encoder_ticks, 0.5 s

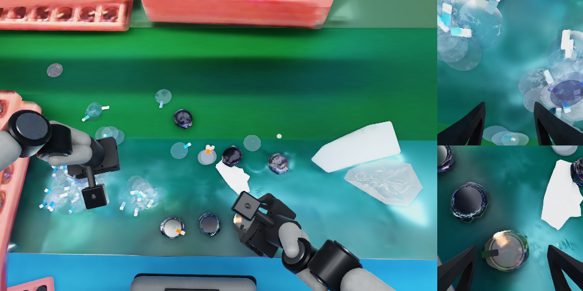R joints -33 81 -66 -125 38 17 -14, 345 -170 49, 33 52 -79, 85 -52 1, 68. L joints -74 28 -92 -63 -31 -40 -43, 457 159 48, 0 0 -100, -24 97 0, 47. Camera 257 -121 794, 32 2 -95, 1 -100 -2
1668,2971,1301,625,2476,2240,1893,68,1211,2369,1002,1335,1694,1596,1562,47

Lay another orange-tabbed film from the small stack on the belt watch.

1639,3027,1304,614,2497,2214,1842,69,1212,2329,1011,1333,1726,1628,1519,46
